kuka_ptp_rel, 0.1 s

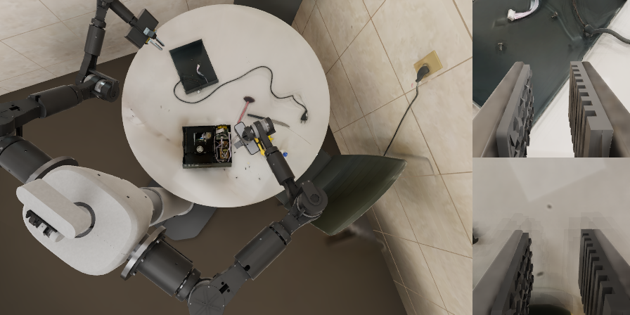R joints -12 76 -12 -72 82 68 -97, 509 -193 40, 4 6 -100, 38 92 7, 19. L joints -131 -89 78 -71 -41 111 80, 629 368 139, 5 -71 -71, -100 -7 -1, 15. Camera 298 -293 1338, 10 7 -99, 58 -81 0

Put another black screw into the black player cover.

R: PTP_REL {A1 0.55, A2 -0.53, A3 -1.01, A4 -0.73, A5 0.52, A6 0.34, A7 -0.77}
R: GRIP(18.7)
